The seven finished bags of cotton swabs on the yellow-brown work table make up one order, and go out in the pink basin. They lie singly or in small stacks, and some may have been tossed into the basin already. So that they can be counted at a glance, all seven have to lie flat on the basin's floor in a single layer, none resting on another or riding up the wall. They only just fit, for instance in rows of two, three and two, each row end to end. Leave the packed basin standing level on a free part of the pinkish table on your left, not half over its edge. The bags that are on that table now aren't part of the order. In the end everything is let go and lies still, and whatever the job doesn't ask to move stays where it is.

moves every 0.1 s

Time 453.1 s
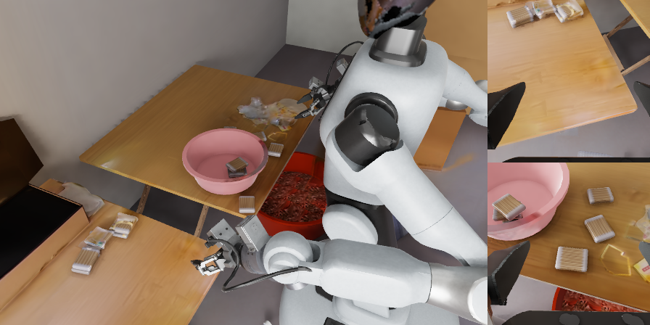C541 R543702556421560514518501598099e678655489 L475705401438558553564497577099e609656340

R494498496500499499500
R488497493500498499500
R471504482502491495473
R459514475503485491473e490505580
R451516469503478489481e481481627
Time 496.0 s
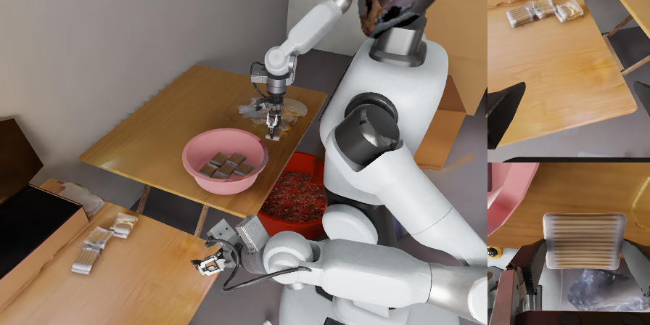C541 R530729553501600498536501593068e596593578 L475705401438558553564497577098e609656340

R466460460500505501490
R457480451500505501490
R458503448500505500490
R457517451501506500490
R460529453501506500490e455567497
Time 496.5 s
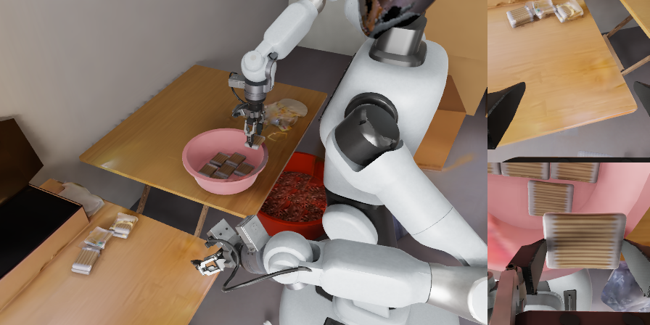C541 R508723528501600500547500588068e570594571 L475705401438558553564497577098e609656340

R459534449498506501490
R461537453498505500490
R464539458499505500490e461557476
R475533471500504500490e477551482
R483525479
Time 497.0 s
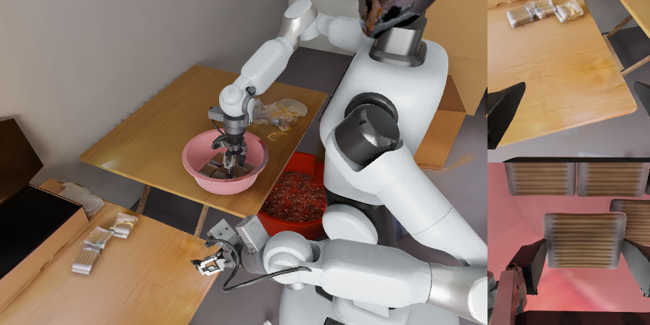C541 R493741508501600498553501585068e552621564 L475705401438558553564497577098e609656340

R490511492
R496503498e500510499
R498500501e504508501
hold
hold
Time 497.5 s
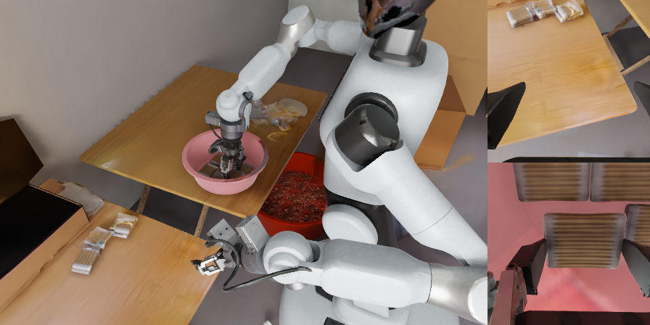C541 R491743507500600498554502584068e550625562 L475705401438558553564497577098e609656340

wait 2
R500505502
R500511503
R501514501e509525500
R501513500e511529500 Le497491491
R500511498 L496499509500499498460e486497486
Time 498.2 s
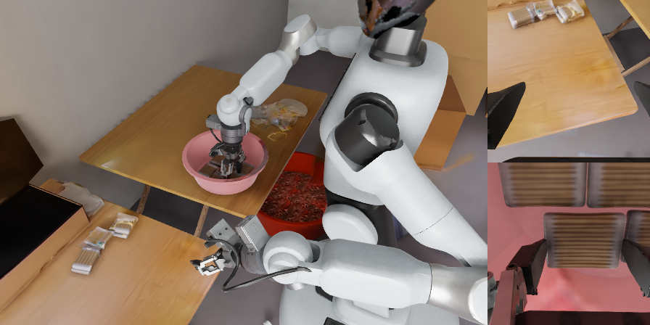C541 R491748508500600499554501584068e553632562 L475705401438558553563497577098e608655339

R498509500 L493499518500499496460
R499505500500500500514e506515499 L486495539502499491462
R500502498500500500506e507516499 L483495552502497486481e405495446
R500490497 L487493562502497483492e365468433
R500478500 L496504566501495476500e343465454
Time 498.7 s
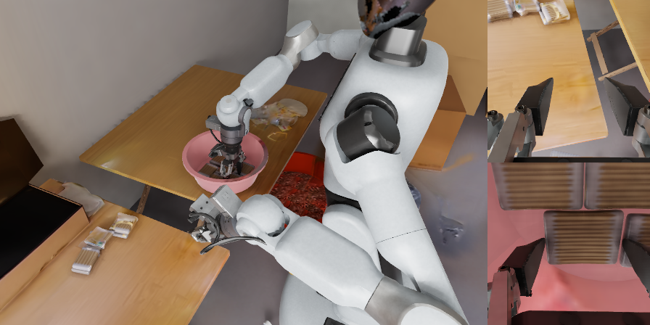C541 R491747509501600499554500584074e556636563 L468703421448566553557481580050e573657324

R498458504501500504500 L502511571500494470500e337482487
R498444509504499508500e519485516 L506516572498492466500e347505520
R497436511506499512500e523483518 L511520569496491463500e368527548
R498435509507499515500 L514521569496492462500e390538568
R499435510507499514500 L519521573497493463500e410540578
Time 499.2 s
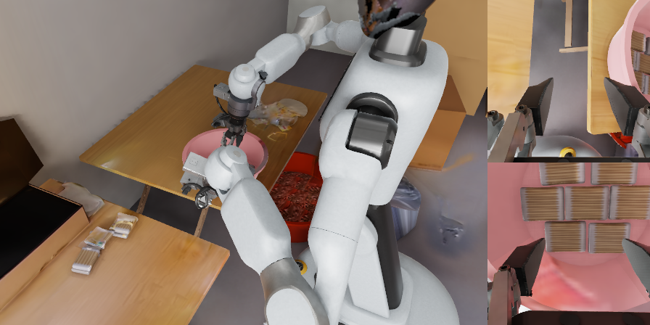C541 R489722516485599509555501584074e564628569 L472707449472580554535456583050e527664331

R500438510506498512500 L520520574498494467500e430534578
R499453508504499508500 L515520561500495477500e459522560
R499468506502499504500 L513525547500495483500
R500485502e501479502 L511525530499497488500
R500495500e498480501 L507521519499498492500e488498512
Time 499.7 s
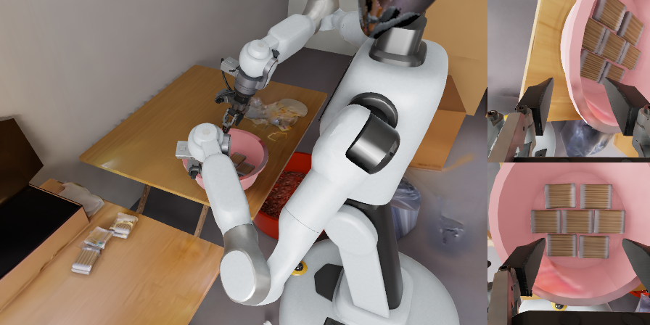C541 R488701521474595515553502585074e569617573 L482716482504584554508446584050e506677361

L502513506499498496500e490491500
R502501498 L499506497
R501500497 L500503495
R501500497 L500503496
R500500497 L500503496
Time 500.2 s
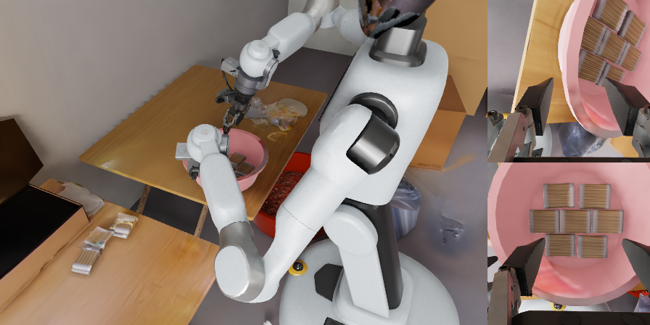C541 R488701521474595515553502585074e569615574 L482718483504584554506446584050e504675361

L500503496
L501503497
L501502498
L501501499
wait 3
L501511505
L502522510
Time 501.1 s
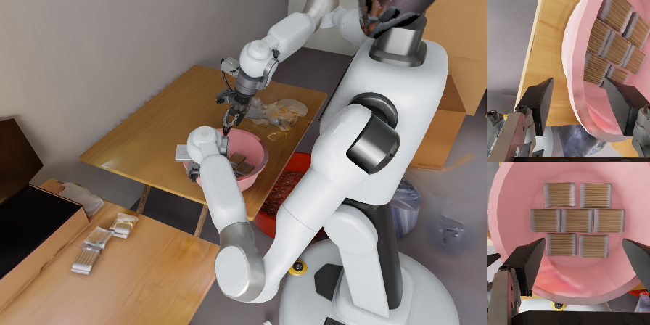C541 R488701520474595515553502585074e568615573 L482721483504585553506447585050e504676362

L505531517
L504533520e497504513
L504527516500500499481e495500509
L499519510500500500481
L499508507500500501478
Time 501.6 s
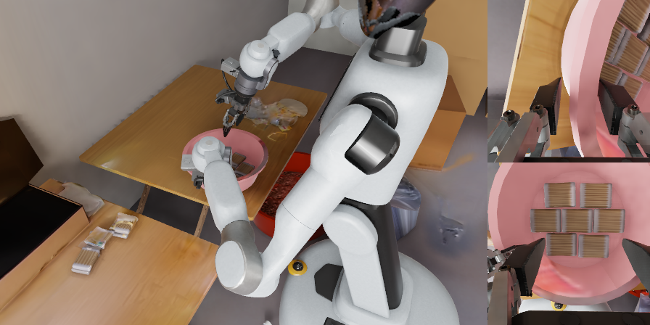C541 R488701520474595515553502585074e568615573 L483734490505585553505447585032e504678366

L500502503500500500487
L500498502500500500470
L499498502500500500475
L498491500500500500480e493493498
L498482499500500500480e490490496
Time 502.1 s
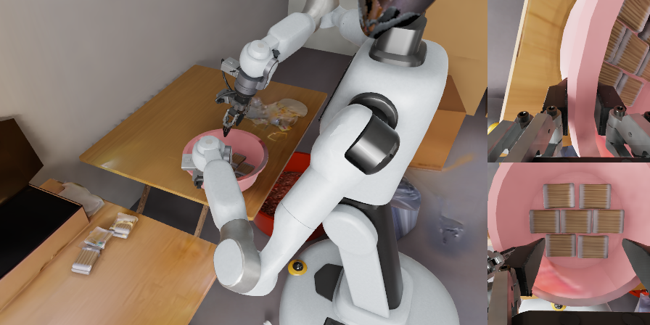C541 R488701520474595515553502585074e568615573 L484734490505585552505447585021e503678367

L493474484501499501480
L490468474
L483470458502496502490
L482474450502493501490
L482481444502491501490
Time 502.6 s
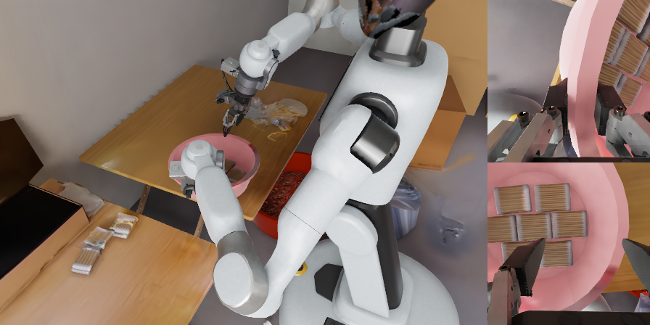C541 R488701520474595515553502585074e568615573 L476723468500586552497448586021e506665347

L482483445502491501490
L483487444501491501490
L481489444502490501490
L481492443502489501490
L480494442501488501490e522443467
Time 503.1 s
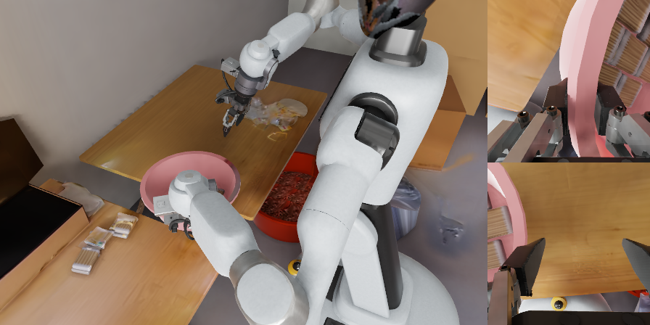C541 R488701520474595515553502585074e568615573 L466720436490585552481447583021e516639324

L481497442500489501490e517436475
L481499443501489501490
L478503440500489500490
L478505438499490500490
L479510438500490500490
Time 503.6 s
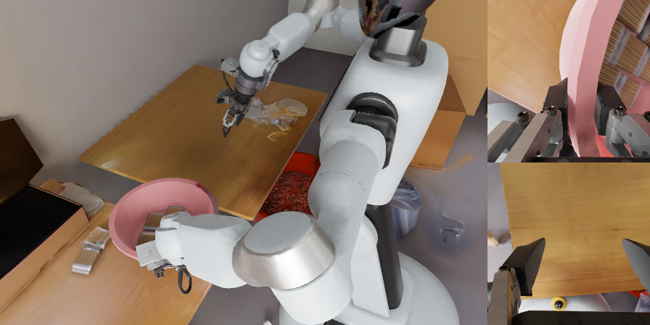C541 R488701520474595515553502585074e568615573 L456722406480585549465447577021e519605319

L478512439500491501490
L481516447500493501490
L483518456500495501490
L489517474
L492516487
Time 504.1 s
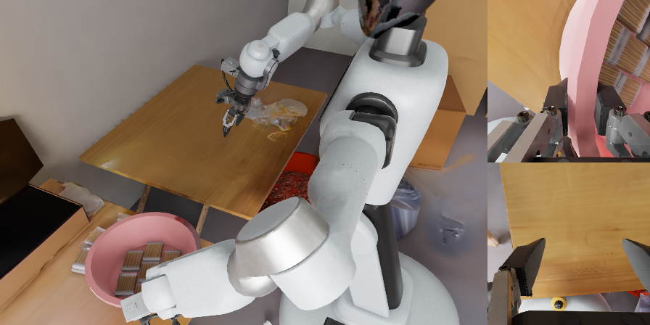C541 R488701520474595515553502585074e568615573 L449731384475585546459448575021e518599320

L496507499
L496499503
L496495504
L496496504
L496496504
L496496504
L497496504
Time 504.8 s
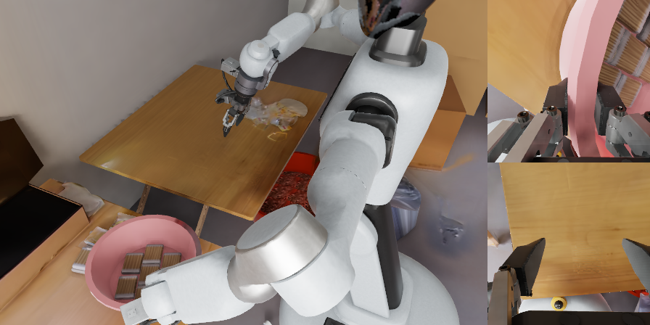C541 R488701520474595515553502585074e568615573 L449733383475585546459447574021e518602319

L498497503
L498498502
L499499502
hold
hold
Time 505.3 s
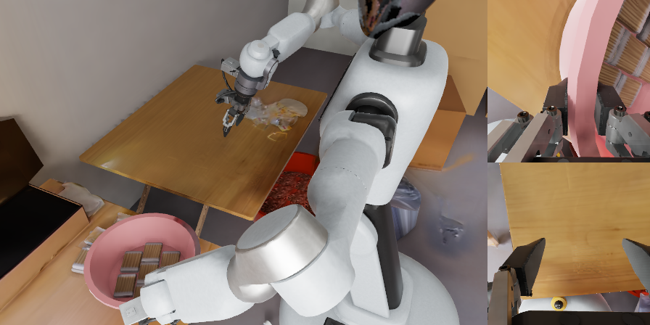C541 R488701520474595515553502585074e568615573 L448732383475585547459447574021e518602319

L500502500
L500503500
L500504500
L500504499
L500505499
L500505498
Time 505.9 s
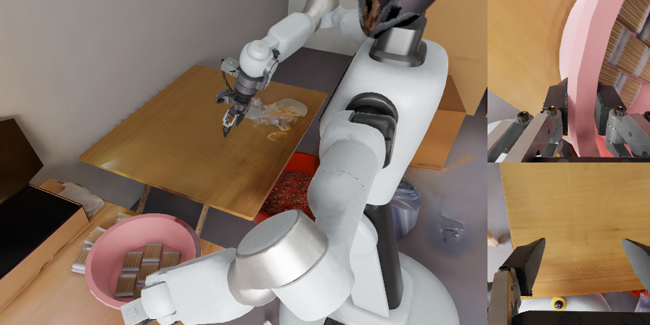C541 R488701520474595515553502585074e568615573 L448734384475584547459446574021e519604319

L500505498
L500505498
L500505499
L501505498
L502506497
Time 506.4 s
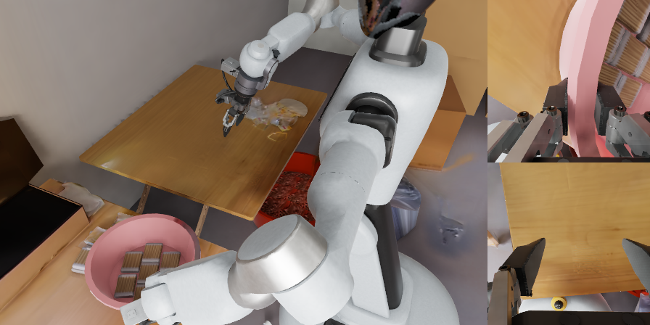C541 R488701520474595515553502585074e568615573 L448735384474584548459446574021e519606319

L500500500
L500500500500500500490
hold
hold
L501502498
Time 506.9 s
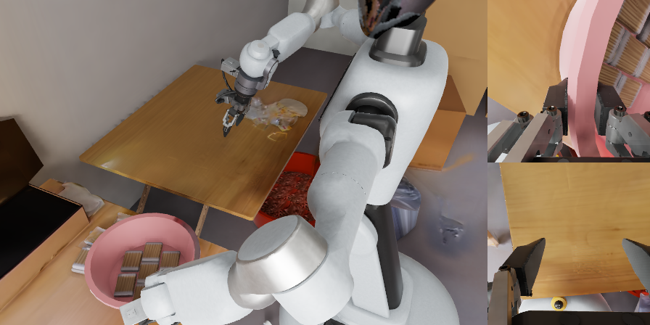C541 R488701520474595515553502585074e568615573 L447735385474584548459446574021e519606319

L501502498
L501501499500500500522
L501501499500500500522
L501501499499500500518
L501502498499500500505
L502501499
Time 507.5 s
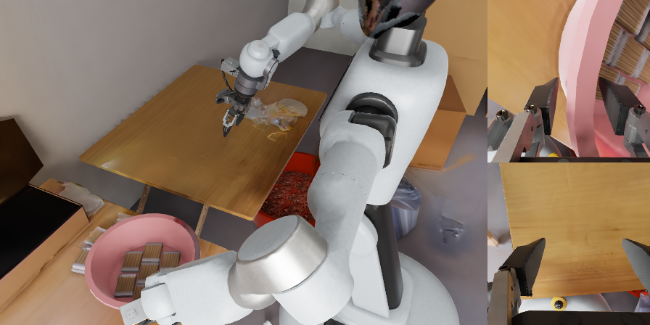C541 R488701520474595515553502585074e568615573 L447735385474584548460445573041e519605319

L502501499
L502501499
L504492495
L506482489
L510465481
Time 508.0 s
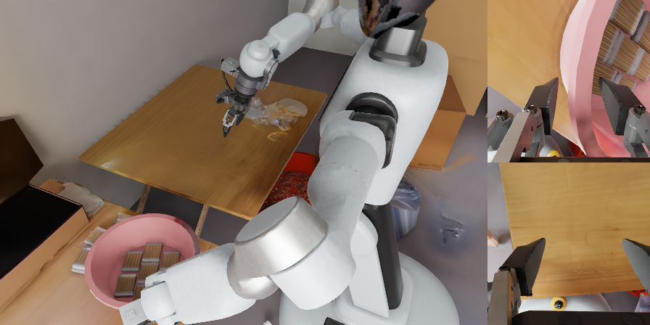C541 R488701520474595515553502585074e568615573 L448731382474584548460445573041e518599320

L515455478
L511461482
L509473489
L506487497e509489501
L501495500e506500497
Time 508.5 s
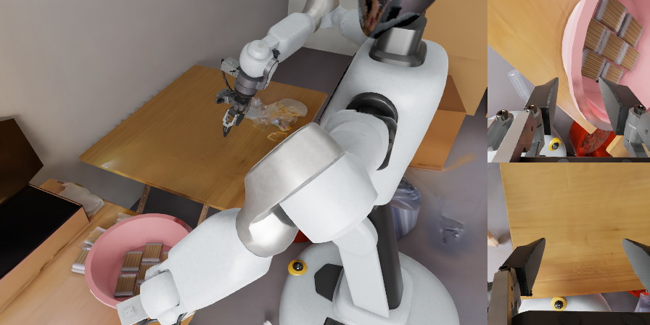C541 R488701520474595515553502585074e568615573 L452714374474584547460446574041e521578326

L502500502
hold
hold
hold
hold
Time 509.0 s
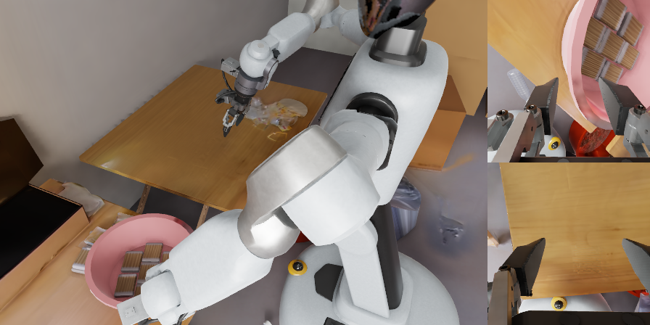C541 R488701520474595515553502585074e568615573 L453714374474584547460446574041e522578326

hold
hold
hold
hold
hold
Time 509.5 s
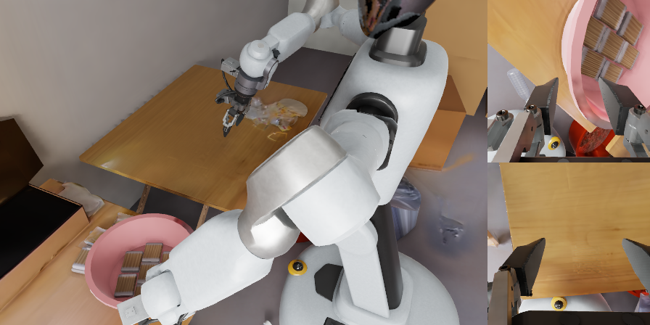C541 R488701520474595515553502585074e568615573 L453714374474584548460446574041e522578326

hold
hold
hold
hold
hold
